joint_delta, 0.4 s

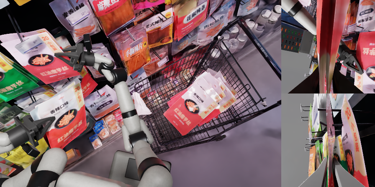R joints -13 -24 -26 -87 32 24 -68, 445 251 1316, -25 78 58, 90 41 -17, 9. L joints 37 58 118 -139 35 -84 -73, 208 201 1303, 73 -45 -52, 39 89 -22, 16. Camera 116 -202 1954, 32 17 -93, 19 -98 -11

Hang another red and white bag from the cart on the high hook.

R481473517567470433460493 L499498499503502499503494
